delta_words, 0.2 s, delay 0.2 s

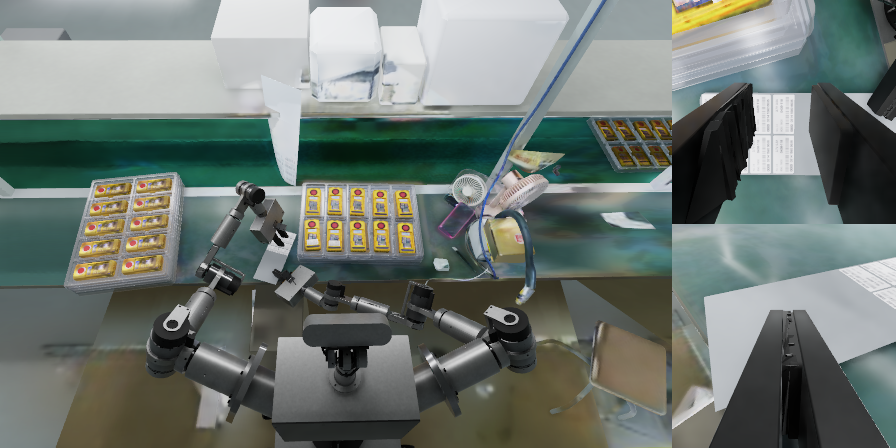R -214 1295 582, -71 40 57, 63 1 78, 0. L -192 1207 686, 32 94 -10, -28 -1 -96, 30. Camera 1315, 1 85 53, 100 -1 0

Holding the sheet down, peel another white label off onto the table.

R right 0 L right 3 down 78 near 1 tipaway 0 close 1
